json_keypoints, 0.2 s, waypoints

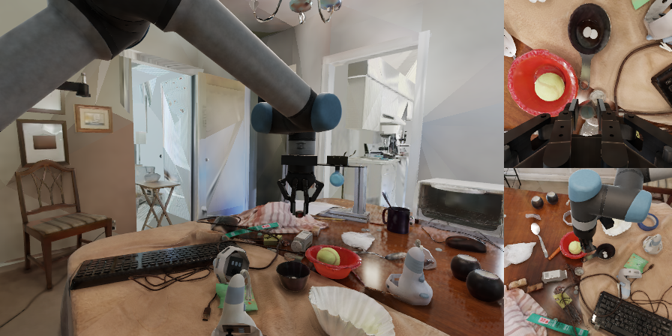R 756 22 176, 0 0 -100, -54 84 0, 22. Camera 187 -405 354, 67 74 -9, 74 -67 2
{"arm": {"points": [756.8, 22.5, 295.8, 767.6, 4.8, 175.8, 744.9, 40.1, 175.9]}}

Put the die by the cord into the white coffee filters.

{"arm": {"points": [724.6, -26.7, 339.5, 731.0, -33.9, 219.5, 717.0, -19.6, 219.6]}}
